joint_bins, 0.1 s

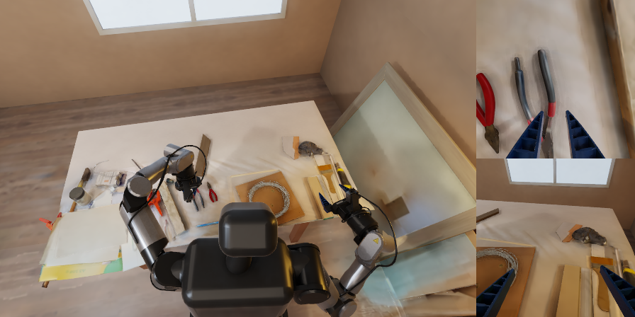R joints 8 -28 -62 -121 85 -78 46, 341 -415 188, 90 35 -27, 37 -93 3, 101. L joints -100 59 -101 -74 -60 -79 48, 412 231 50, -21 -4 -98, -22 98 1, 25. Camera -154 -12 1177, 57 0 -82, -2 -100 -2

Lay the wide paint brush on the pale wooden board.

128 128 128 128 128 128 128 255 129 128 128 128 128 129 128 65
